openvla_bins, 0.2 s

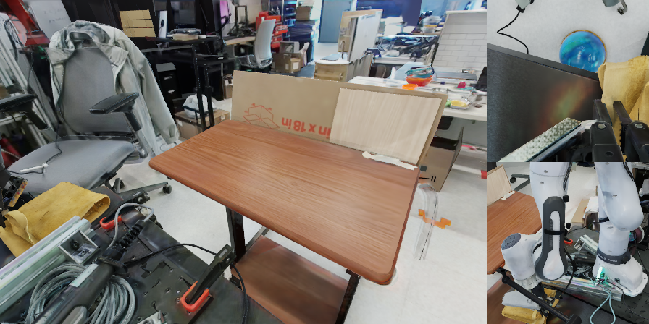R -504 126 486, -4 95 31, 43 -27 86, 9. Camera 332, -7 -84 -54

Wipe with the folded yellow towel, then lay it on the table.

124 130 125 128 128 128 0
